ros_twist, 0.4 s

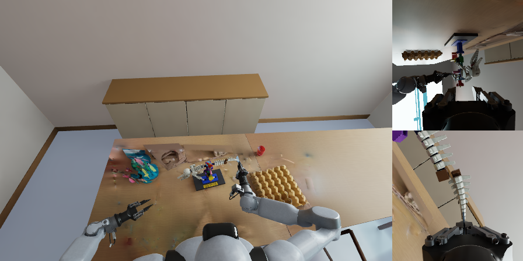R 599 -240 194, 99 -4 -13, 9 -49 87, 3. L 347 327 214, 53 -84 -15, 85 52 5, 32. Camera -54 53 1290, 66 -1 -75, -4 -100 -2

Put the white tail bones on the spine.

right_twist: {linear: {x: -0.002, y: 0.000, z: 0.000}, angular: {x: 0.00, y: 0.00, z: 0.00}}
right_gripper: {position: 0.000}
left_twist: {linear: {x: 0.000, y: 0.000, z: 0.000}, angular: {x: 0.00, y: 0.00, z: 0.00}}
left_gripper: {position: 0.033}
